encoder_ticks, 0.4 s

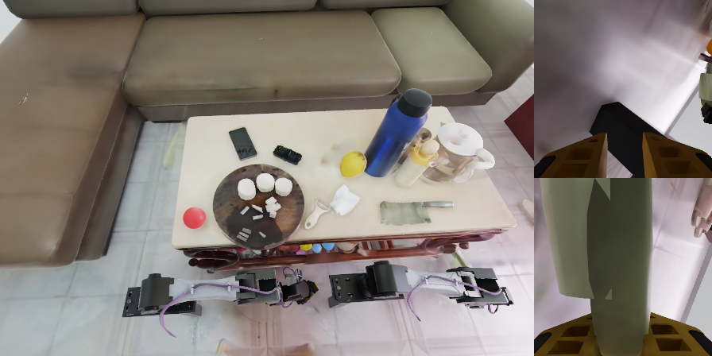R joints -94 197 131 23 -19 -110, 8 -909 139, 27 -72 -64, 29 -57 77, 16. L joints -86 206 122 47 -3 -114, 47 -218 72, 12 -78 -61, 43 -51 74, 19. Camera -107 -3 1290, 53 -3 -85, -6 -100 0
976,4290,3542,2314,1833,792,16,1069,4392,3431,2582,2009,756,19

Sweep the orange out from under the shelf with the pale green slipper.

978,4302,3554,2312,1845,789,1,1069,4392,3431,2582,2009,755,18
